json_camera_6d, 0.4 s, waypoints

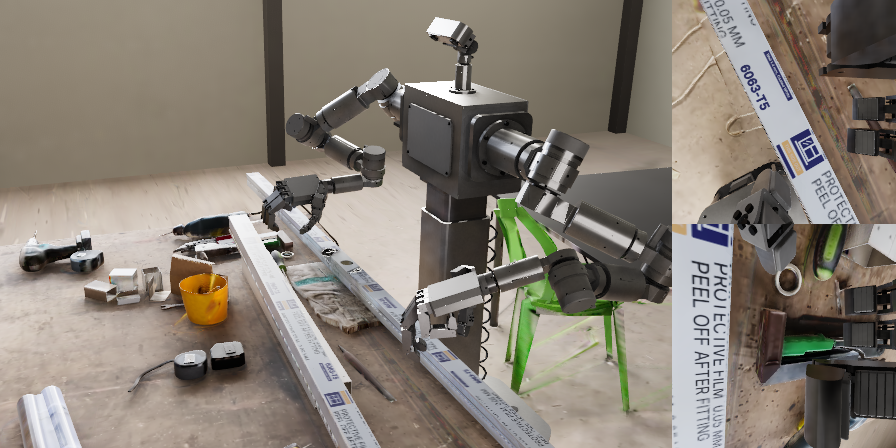R -135 6 2234, -20 92 35, 97 23 -4, 58, tips -60 -59 142, -74 -125 141, -50 -144 139, -6 -90 63. L 223 237 1577, 25 85 47, -88 40 -26, 71, tips -58 72 136, -71 150 129, -51 180 130, -11 105 32. Camera 861, 0 -94 -34
{"right": {"position": [-0.135, 0.006, 2.234], "rotation": [0.119, -0.327, 0.937, 0.973, 0.226, -0.044], "gripper": 0.058, "thumb": [-0.060, -0.059, 0.142], "index": [-0.074, -0.125, 0.141], "middle": [-0.050, -0.144, 0.139], "ring": [-0.006, -0.090, 0.063]}, "left": {"position": [0.223, 0.237, 1.577], "rotation": [0.408, 0.344, -0.845, -0.877, 0.405, -0.259], "gripper": 0.071, "thumb": [-0.058, 0.072, 0.136], "index": [-0.071, 0.150, 0.129], "middle": [-0.051, 0.180, 0.130], "ring": [-0.011, 0.105, 0.032]}}

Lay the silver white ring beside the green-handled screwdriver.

{"right": {"position": [-0.099, 0.000, 2.247], "rotation": [0.008, -0.337, 0.942, 1.000, 0.020, -0.002], "gripper": 0.064, "thumb": [-0.059, -0.058, 0.142], "index": [-0.075, -0.127, 0.142], "middle": [-0.052, -0.146, 0.140], "ring": [-0.006, -0.090, 0.063]}, "left": {"position": [0.223, 0.242, 1.580], "rotation": [0.411, 0.340, -0.845, -0.874, 0.410, -0.260], "gripper": 0.073, "thumb": [-0.058, 0.073, 0.135], "index": [-0.071, 0.150, 0.129], "middle": [-0.051, 0.179, 0.130], "ring": [-0.011, 0.105, 0.033]}}
